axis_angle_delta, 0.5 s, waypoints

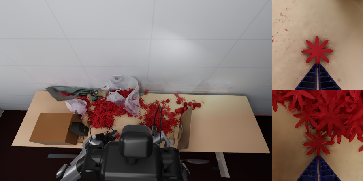R 216 -178 19, 26 3 -96, 11 -99 0, 5. L 208 196 13, 32 -44 -84, -80 -60 0, 6. Camera -35 -41 1359, 50 3 -87, 3 -100 -2

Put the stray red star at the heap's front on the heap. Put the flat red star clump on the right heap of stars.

right position: 1.5 -0.8 5.2; rotation: 0.03 -0.90 -0.44 10.7; gripper: 0.0
left gripper: 0.0
